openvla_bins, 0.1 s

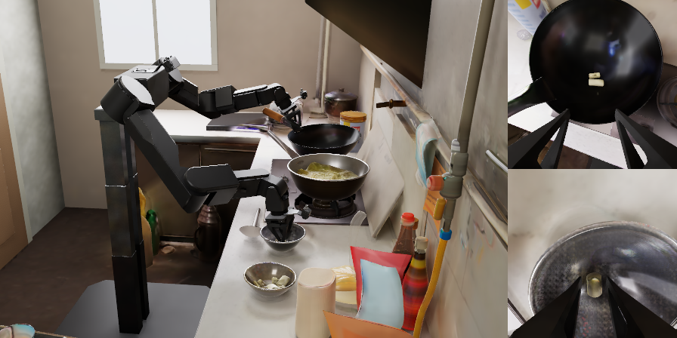R 97 226 1726, 16 95 27, -39 31 -87, 36. L 188 -207 2327, 52 75 40, 22 34 -91, 68. Camera 830, 0 -94 -34

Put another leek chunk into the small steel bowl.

128 114 119 129 128 128 96 128 128 128 128 128 128 176
